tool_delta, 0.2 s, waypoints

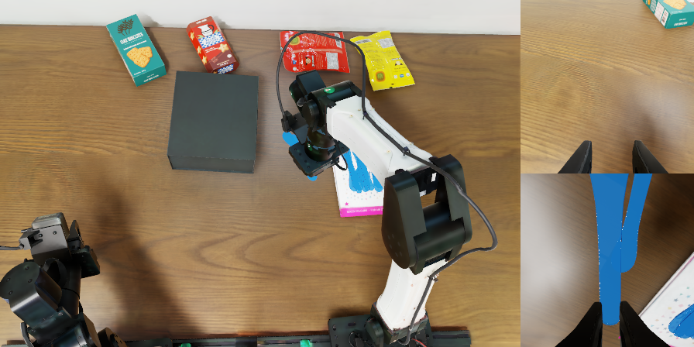R 171 856 327, 4 100 -7, 85 0 53, 11. L -287 783 173, -20 46 86, 97 -1 23, 25. Camera 924, 6 94 34, 100 -7 0

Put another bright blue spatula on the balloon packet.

R508501478500508501489 L500500500500500500501
